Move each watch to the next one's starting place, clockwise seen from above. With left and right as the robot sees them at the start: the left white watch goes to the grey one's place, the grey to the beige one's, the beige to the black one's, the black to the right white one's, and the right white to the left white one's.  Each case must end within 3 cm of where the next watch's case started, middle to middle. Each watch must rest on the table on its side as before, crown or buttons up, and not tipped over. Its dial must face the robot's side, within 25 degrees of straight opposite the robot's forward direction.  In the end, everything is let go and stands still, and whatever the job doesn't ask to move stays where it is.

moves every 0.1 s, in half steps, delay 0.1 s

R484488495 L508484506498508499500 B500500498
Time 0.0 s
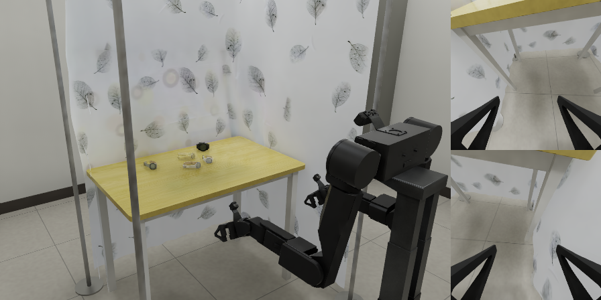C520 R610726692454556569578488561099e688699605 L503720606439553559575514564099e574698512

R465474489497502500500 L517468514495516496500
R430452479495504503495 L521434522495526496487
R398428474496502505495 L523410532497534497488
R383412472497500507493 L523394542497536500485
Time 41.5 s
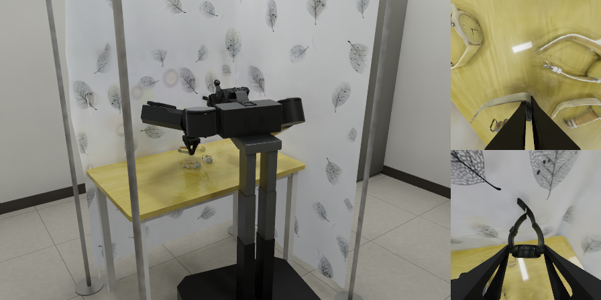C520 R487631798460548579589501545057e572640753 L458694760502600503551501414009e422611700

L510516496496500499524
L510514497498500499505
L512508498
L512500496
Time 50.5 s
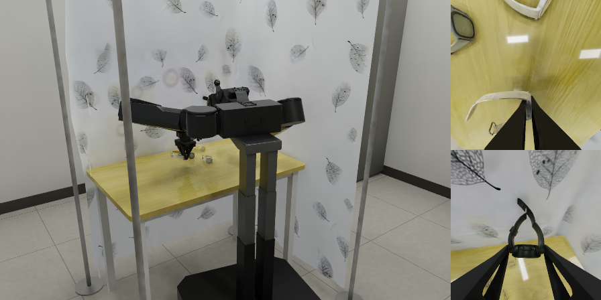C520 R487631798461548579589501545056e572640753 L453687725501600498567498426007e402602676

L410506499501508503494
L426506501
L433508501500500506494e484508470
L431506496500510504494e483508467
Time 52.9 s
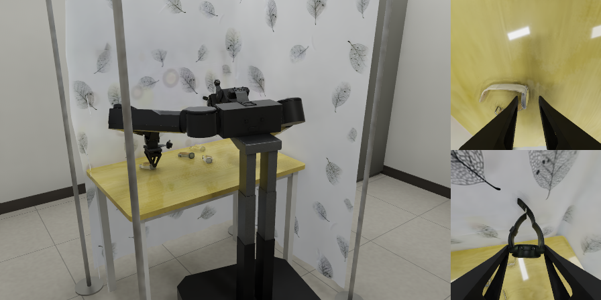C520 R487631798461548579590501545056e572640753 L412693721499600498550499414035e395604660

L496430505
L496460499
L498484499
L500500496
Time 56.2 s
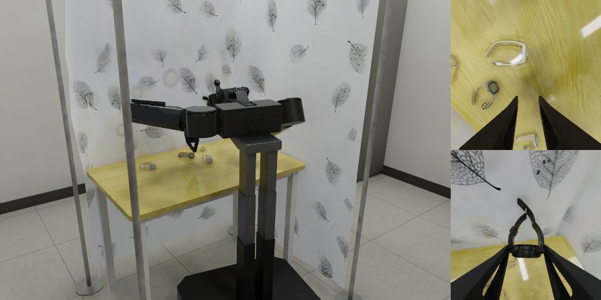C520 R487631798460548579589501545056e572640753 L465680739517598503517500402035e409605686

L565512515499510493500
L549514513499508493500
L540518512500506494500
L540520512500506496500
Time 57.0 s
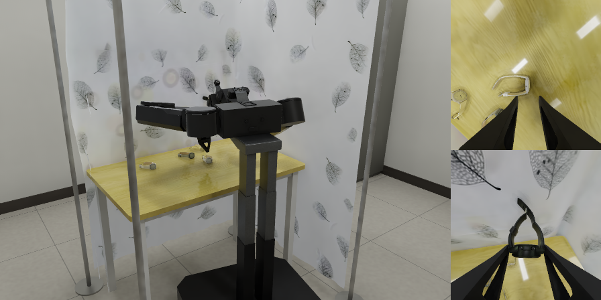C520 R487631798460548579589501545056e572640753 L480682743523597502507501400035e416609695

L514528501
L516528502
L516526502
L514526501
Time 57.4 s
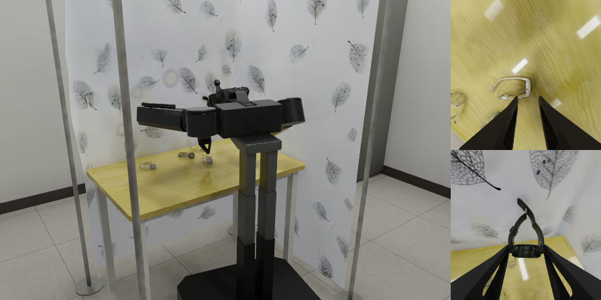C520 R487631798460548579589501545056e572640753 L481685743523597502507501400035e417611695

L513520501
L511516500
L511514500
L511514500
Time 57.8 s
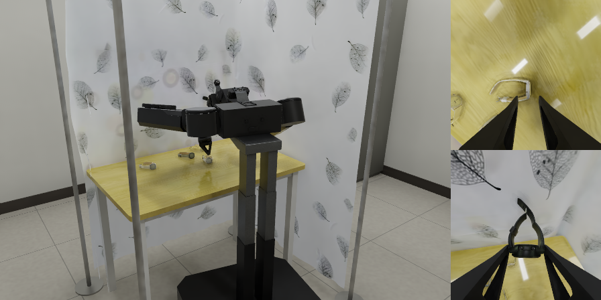C520 R487631798460548579589501545056e572640753 L482686744524597502507501400035e417612696

L509510499
hold
hold
hold
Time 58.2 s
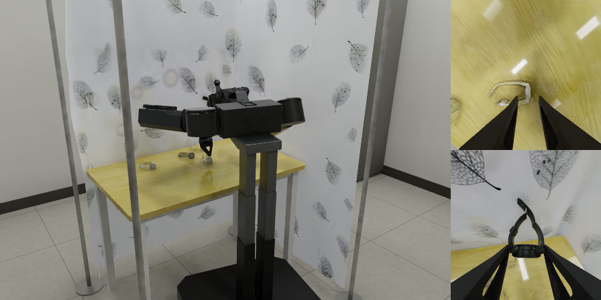C520 R487631798460548579589501545056e572640753 L483688744524597502507500400035e418614696

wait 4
L499518502500496500500
L499538504500492500500
L501544498496494499500
L500536496
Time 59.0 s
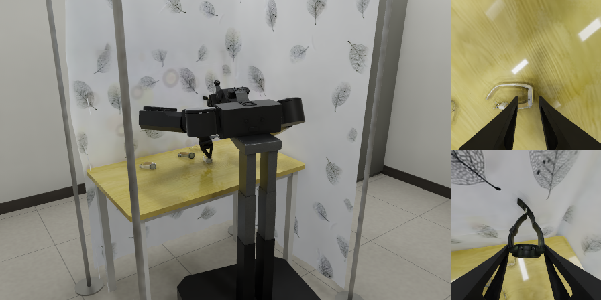C520 R487631798460548579589501545056e572640753 L483692744524597503510500401035e419616696

L498524499
L496520499
L499512497499500502465
L499506497499500502465
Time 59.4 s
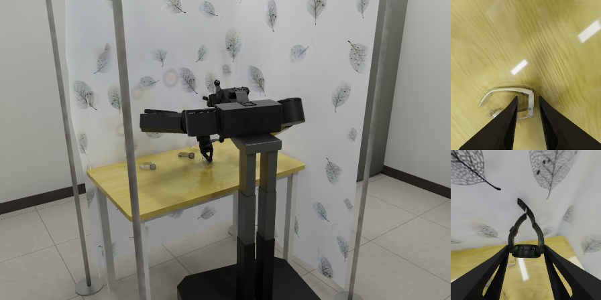C520 R487631798460548579589501545056e572640753 L483696745525597503511500401028e419619697

L499502497499502502479
L500502496499502502494
L499498497499502502494
L497496497500502500494
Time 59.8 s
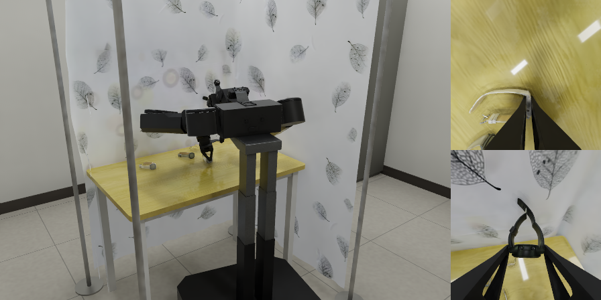C520 R487631798460548579589501545056e572640753 L483696745525597503511500401007e419619697

L497472497
L496450499
L498428499
L491418505
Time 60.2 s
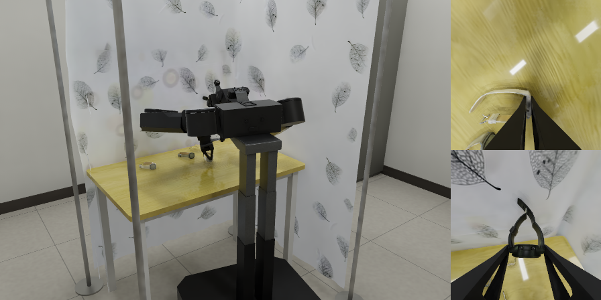C520 R487631798460548579589501545056e572640753 L484693744525597501510498401007e419618697

L490444504
L492470503e490490492
L494486500e492502493
L496488499
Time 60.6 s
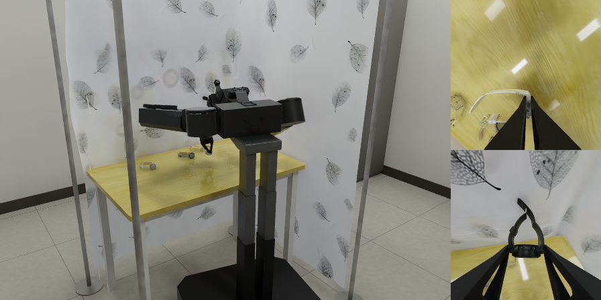C520 R487631798460548579589501545056e572640753 L484685745524597503510500400007e418613696

L494498493
L495500491
L496498494
L501498496
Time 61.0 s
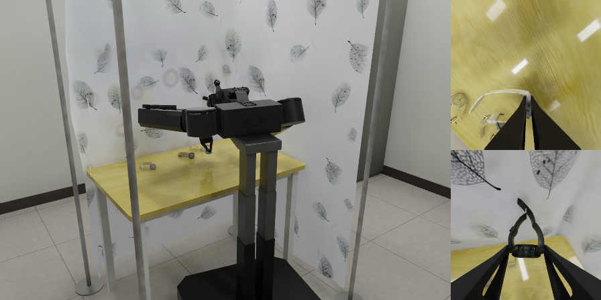C520 R487631798460548579589501545056e572640753 L483684745524597503510501400007e418613696

hold
hold
hold
L490498487500490500494
L481498473500482500494
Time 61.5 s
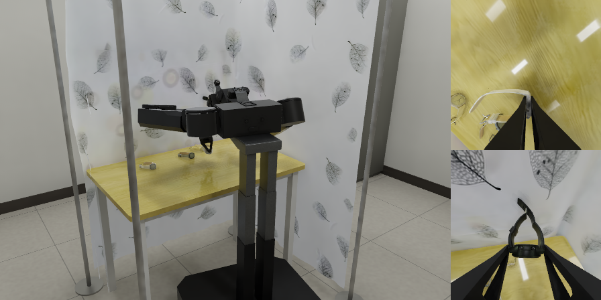C520 R487631798460548579589501545056e572640753 L483684744524597503511500401007e416613695

L464498449498474499494
L458496438498468499494
L474494451500482500494
Re507486505 L479496451501482498494
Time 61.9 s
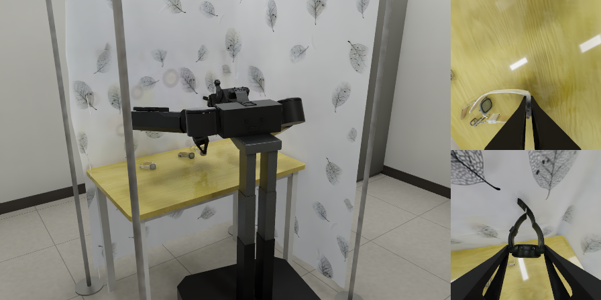C520 R487631798461548579590501545056e572640753 L475684737523597508531500405007e408614685

Re507484505 L476498452501470498494
R502496501 L472518446498476499494
R505496504 L478534459498488499494
L497548481e496538488
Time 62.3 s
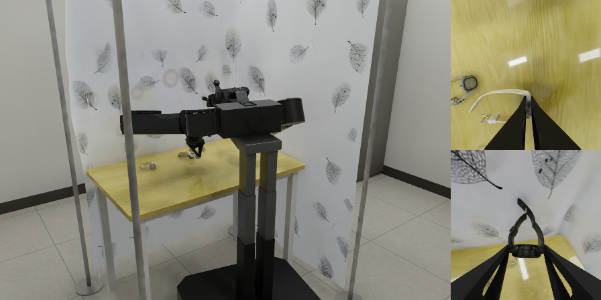C520 R486632798460548578589501545056e572638753 L469685728522597511548500412007e402616675

L501554492e503542499
L501548498
Re507484505 L496534509
Re507482505 L496518511503498503530
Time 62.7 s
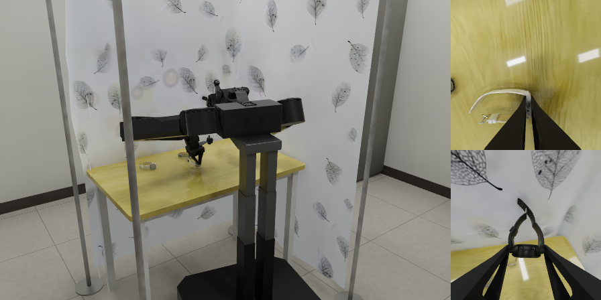C520 R486631798460548578589501545056e572638753 L470694725522597511548499412007e401622674

L498510506501500503530
L502504505501500503524
L501502507501500503505
L502496505
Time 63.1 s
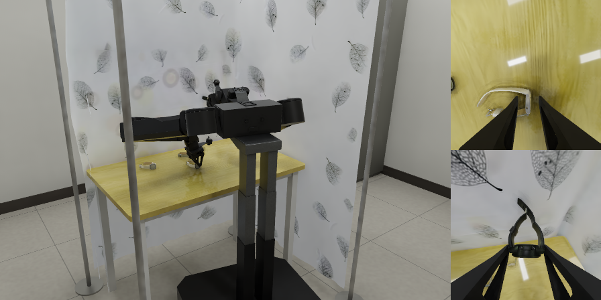C520 R486631798460548578589501545056e572636754 L469695726522597512549499413035e401623674

L502488505
R499518480496498499490 L502458505
R498534462495496496490 L500432506
R498532467495496496490e506500500 L501432513506502500500
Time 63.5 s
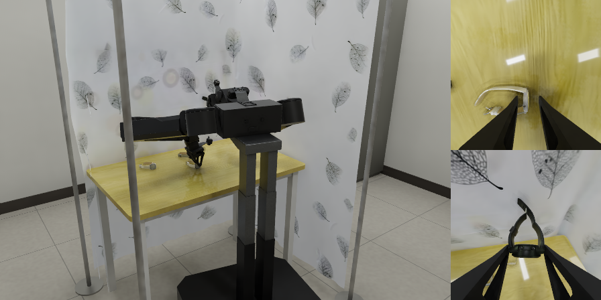C520 R486631796460548578589501545056e572636754 L470693725521597509549497413035e401622673

R499546461491496494490e504502500 L478442517506500500500
R502556453490498492490 L456454513
R497556443491496494490 L437446522504496501500
R494548455491494494490 L451456526506494502500
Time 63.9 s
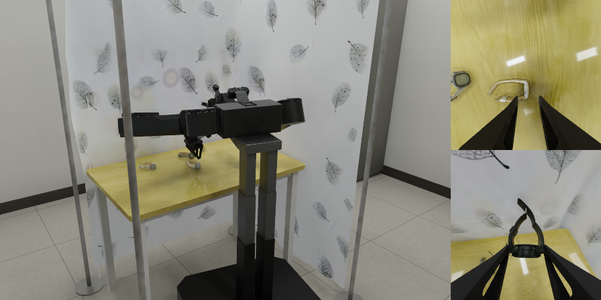C520 R486638788460552576589500546056e573636754 L467683725523597509546497411035e399616672

R495554453491496494490 L444466527506494502500
R495554448491498496490e492500499 L435470522
R490568434488494493490e489500500 L415466530503492503500
R492548449493492491490 L432470529503492503500
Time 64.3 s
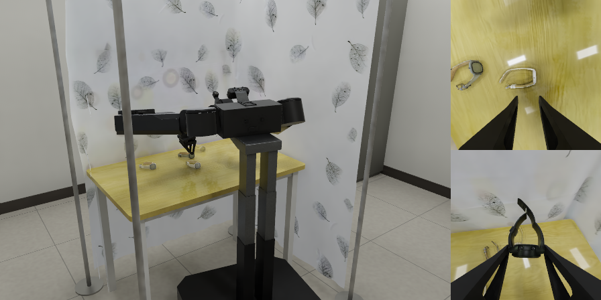C520 R486648779461558572588501547056e572638754 L458678727523597509545498411035e397612667

R492534456493494495490 L439472527504494501500
R495548448491496496490 L435468523e491486479
R491558436490494494490 L415464530506492502500
R490552444489494496490e479506498 L431470528506490502500
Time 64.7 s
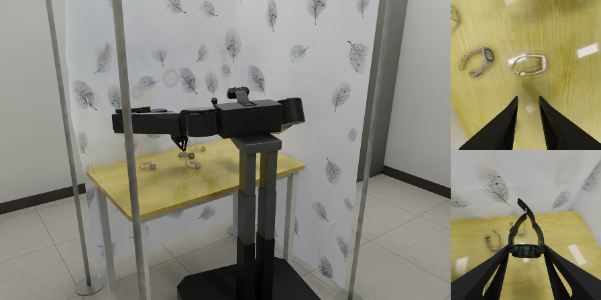C520 R486654771462562569587500549056e570638753 L447675730523597509544498410035e396609664

R489550446491494496490e477502499 L436470524504492501500
R491550442490494494490 L435466523
R487548436491492494490 L417462529504492501500
R486536449493494495490 L432468524504490501500
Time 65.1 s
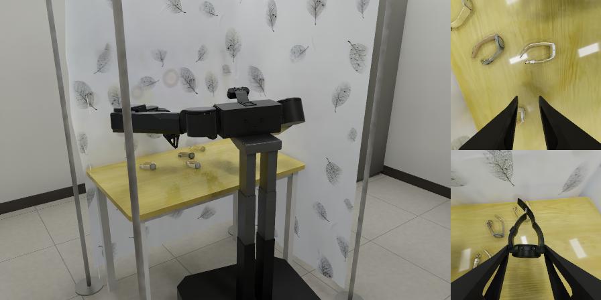C520 R485664762463568563586500551056e567639753 L437672732523597509544498410035e395607662

R490544449491494494490 L442472522503492503500
R493552443491496494490 L448472518
R493564431488494493490 L440470521504494501500
R492550445490492494490 L456474519504494501500
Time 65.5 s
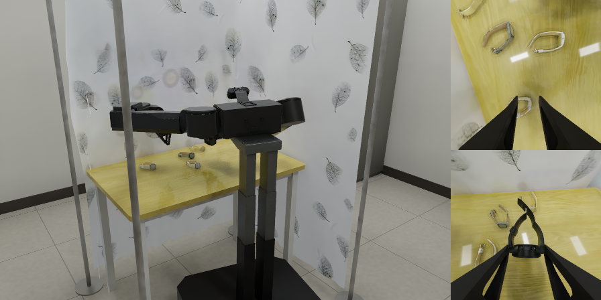C520 R484671753463571560585500552056e562641752 L427669734522597509545498411035e395606661

R493554458493496497490e484528487 L474482516504494501500
R497566464493498497490e488542480 L492484510
R496560462491496494490 L494484509
R497558475493498497490 L494484509
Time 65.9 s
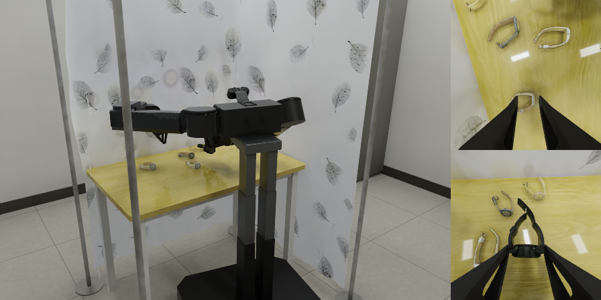C520 R483680747463574556584500554056e560646750 L424668735522597510547498412035e395605661

R497554492 L494486509
R503560493494504498490 L495488507
R506552496495504496490 L497494503
R501526503496504499521 L499496502
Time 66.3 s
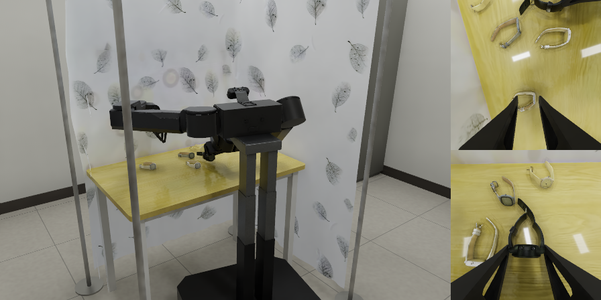C520 R483689744462574555583500556056e561655745 L423666736522597511548499412035e395604661

R502516501496504499521e509526484
R501510498496502499517e508524486
R503516497
R503508497
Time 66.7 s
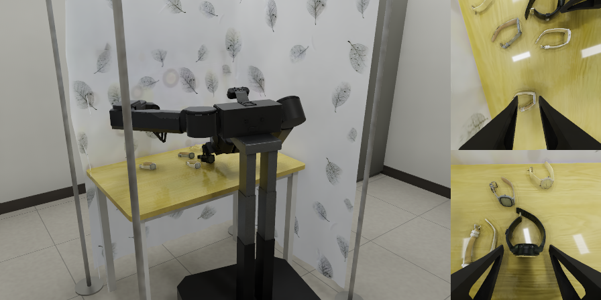C520 R482689745462574556583500556075e562658744 L423666736522597511548500412035e395604661

R503498499
R504472495506500502500
R506454491510500506500
R501446487510496506500
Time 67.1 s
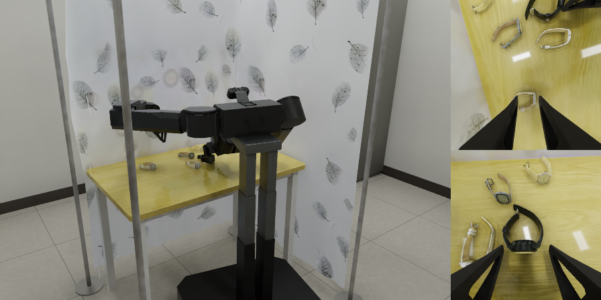C520 R484688744464575556585501553075e562656744 L423666736522597511548500412035e395604661

R497466490507496503500
R499476491506496502500
R500478489506498502500
R499490491 L500512500
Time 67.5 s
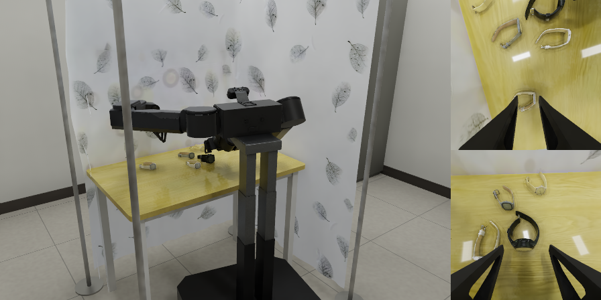C520 R485682743461570560584500554075e560651747 L423666736522597512548500412035e395604661

R499490491 L499504497e501488503
R499486491 L502498494
R500492489499498502500 L499506493
R500486489 L499502493
